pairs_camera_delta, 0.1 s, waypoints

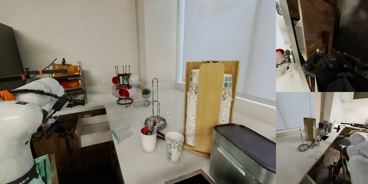R -564 361 1160, 77 50 40, -55 83 2, 35. Camera 511, -5 -96 -26

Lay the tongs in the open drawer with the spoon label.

position x=-10 y=-54 z=-19 rotation rx=-5.0 ry=-3.1 rz=+13.2 grip=-1
